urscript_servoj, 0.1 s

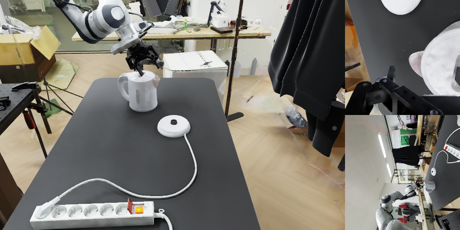R joints 34 46 -7 -98 -44 161 -7, 664 318 177, 47 -12 -88, -85 22 -48, 87. Camera 742 -710 624, 1 84 -55, 100 -2 0
servoj([0.5867, 0.8104, -0.1278, -1.7184, -0.7729, 2.8014, -0.1192])
rq_move(1)

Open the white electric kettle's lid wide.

servoj([0.5954, 0.8271, -0.1410, -1.7100, -0.7834, 2.8106, -0.1044])
